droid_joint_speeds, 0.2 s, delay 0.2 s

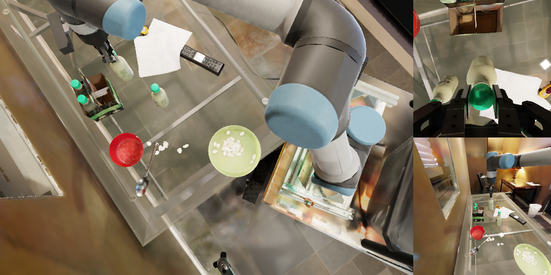R joints -181 -56 59 -93 -90 -49, 730 123 271, 0 0 -100, 74 -67 0, 24. Camera 335 338 975, 7 -15 -99, -91 -42 0

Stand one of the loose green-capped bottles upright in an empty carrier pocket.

[0.10, 0.42, -0.79, 0.35, -0.01, 0.08, 1.00]
